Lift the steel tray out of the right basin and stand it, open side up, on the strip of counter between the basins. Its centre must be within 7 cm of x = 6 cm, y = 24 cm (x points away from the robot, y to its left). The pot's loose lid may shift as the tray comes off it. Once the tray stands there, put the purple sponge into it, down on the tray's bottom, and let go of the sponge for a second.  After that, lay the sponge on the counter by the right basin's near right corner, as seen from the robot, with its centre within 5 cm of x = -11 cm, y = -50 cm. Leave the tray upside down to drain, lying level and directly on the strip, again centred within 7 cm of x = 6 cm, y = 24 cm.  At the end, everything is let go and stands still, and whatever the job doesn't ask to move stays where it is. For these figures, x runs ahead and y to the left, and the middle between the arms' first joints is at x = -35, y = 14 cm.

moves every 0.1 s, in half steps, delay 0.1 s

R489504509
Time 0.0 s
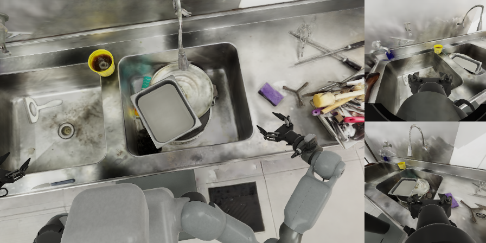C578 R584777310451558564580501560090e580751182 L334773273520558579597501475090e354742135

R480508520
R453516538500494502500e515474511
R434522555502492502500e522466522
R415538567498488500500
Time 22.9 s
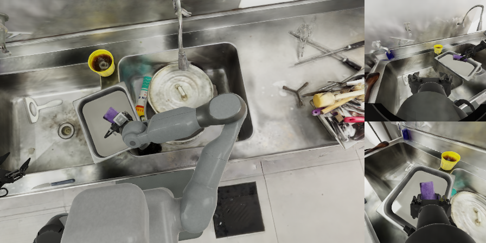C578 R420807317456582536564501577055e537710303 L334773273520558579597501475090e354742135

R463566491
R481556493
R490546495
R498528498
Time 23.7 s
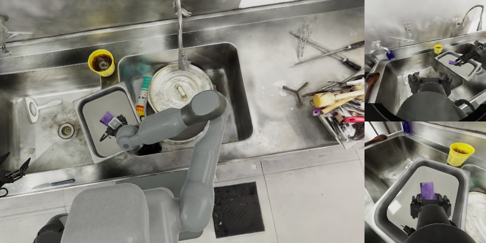C578 R413821316456583536564500577071e526718307 L334773273520558579597501475090e354742135

R500502500500500500510
hold
hold
hold
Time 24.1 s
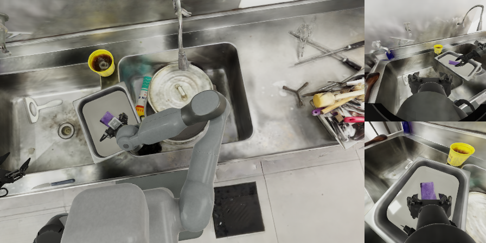C578 R413821316456583536564500577089e526718307 L334773273520558579597501475090e354742135

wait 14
R500500500500500500460
R500500500500500500460
R500500500500500500463
R500500500500500498482
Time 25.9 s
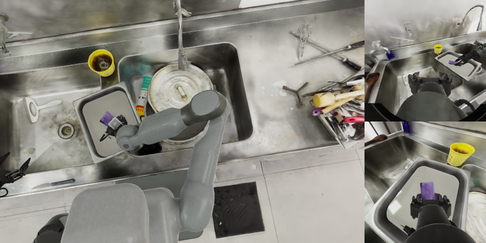C578 R413821316456583536564500577060e525718307 L334773273520558579597501475090e354742135

R500500500500500498489
R500498500500500500489
R500498500500500500489
hold
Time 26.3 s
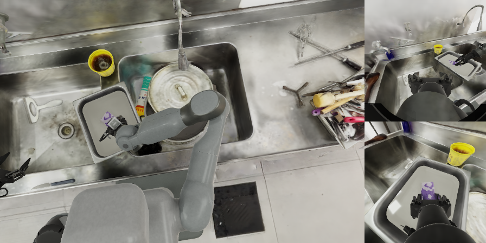C578 R413821316457583536564500577054e525718307 L334773273520558579597501475090e354742135

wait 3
R502488500
R502476500
R500446502 Le495458492
R500426504 Le495446490
R515412507 L500504496
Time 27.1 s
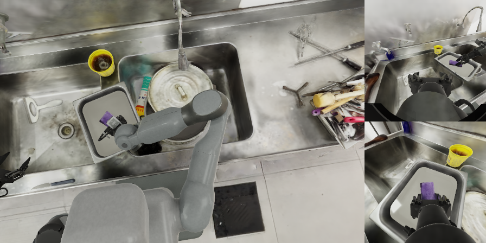C578 R414815315458584535563500577054e527714306 L334773273520558579597500475090e354739135

R531412506 L500498502
R565432509 Le496452496
R589452513502502504490 Le496438494
R618478523501508508490 L498504496
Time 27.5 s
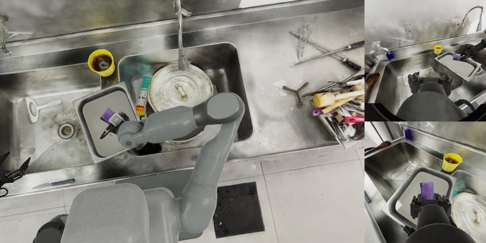C578 R422801315457583535563500578054e539707300 L334773273520558579597500475090e353734134

R635490531501510512490
R644498543501516518490 L511502509502506502500
R645498551502522522490 L523506514504512506500e488456505
R647502550504526524490 L548516526509522511500e479460512
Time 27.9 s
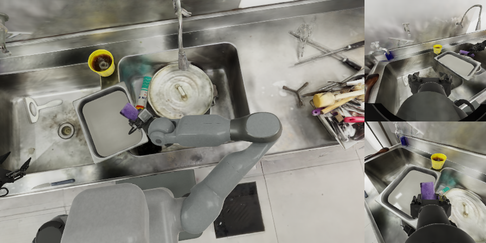C578 R445799321450578539566505575054e568710281 L335773274521558579596502472090e352730134

R648502548508528525490 L567526533509532515500
R650504538512532525490 L592530545514542519500
R653506528514536525490 L600532552516546521500
R651510506512534521490 L609534555516550521500
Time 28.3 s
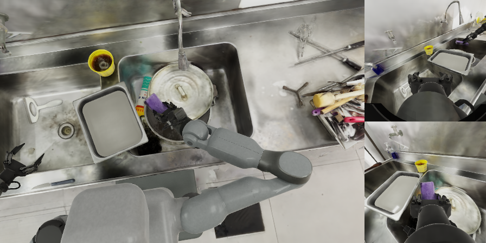C578 R472798330446565554576511564054e589722247 L348778282533555577585518451090e345727140

R652516494507532515490 L609532553518550523500
R649518478503528508490 L606530550516548523500
R650522466500524502490 L608530547512548523500
R647522460500520498490 L604524544508546525500
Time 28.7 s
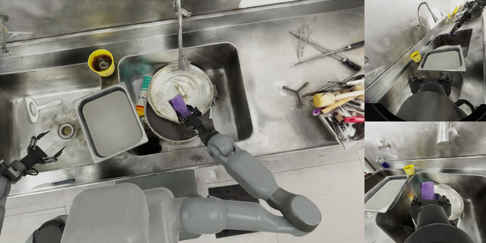C578 R499800328450557566585515551054e593730211 L368785293548555569558539429090e331727155

R649526456498518496490 L603522538504546530500
R651526452496518494490e449496370 L601518534501544532500
R651526452495518492490e447492386 L603516530499544534500
R649522454498520494490 L601514528499544534500
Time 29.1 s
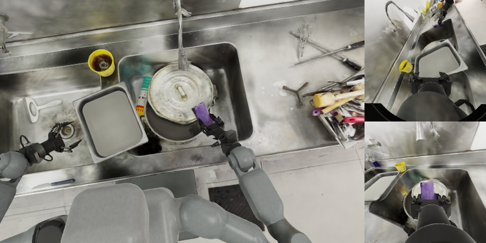C578 R525804319458559569589513543054e585730184 L386790301552566554522551417090e319726180

R649522452496518494490 L603514528499544534500
R649522452491516491490 L596516526499542536493
R649520458489516489490 L592518525499540538493
R647516462485516487490 L588518521501540538484
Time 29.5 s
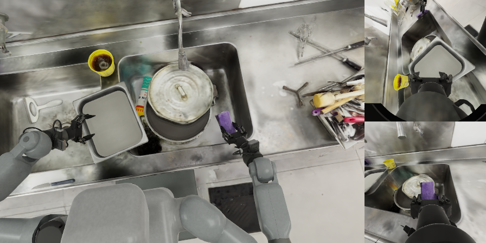C578 R552808310468563570594511533054e578726171 L404793308543581540482551416086e315723212

R650512464483516485490 L588520519501540538488
R648506470481514483490 L584524517499538540481
R648508472479514484490 L583524515499538540487
R633514479481512485490 L579524514499538540488
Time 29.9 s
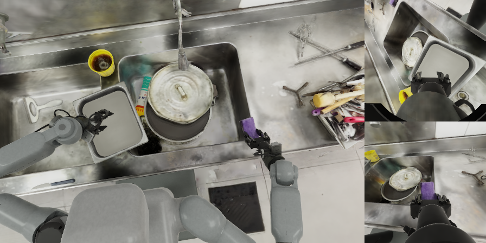C578 R580811303481575564597506522054e578720171 L419795314525591533445541427066e325716246

R619520482483510487490e525460542 L577528512499536542494
R587532489487506491490e526462546 L575528512502534544492
R563544491490504495490 L575528510502534544494
R534546495494502498490 L567528509499530538492e643452585
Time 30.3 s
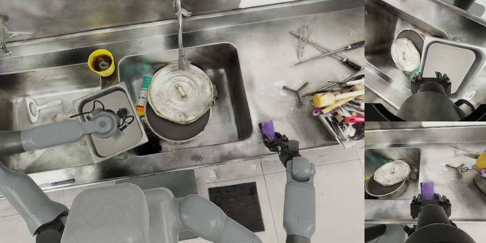C578 R601815300491582557599500515054e581715177 L432798319502594533419521445055e348705272

R518540499 L561526505499526534495e633458562
R504526500 L540522503498518524500
R502516500e507488515 L532520495495514514500
R500508502500500500537e505486514 L517518491494506504500
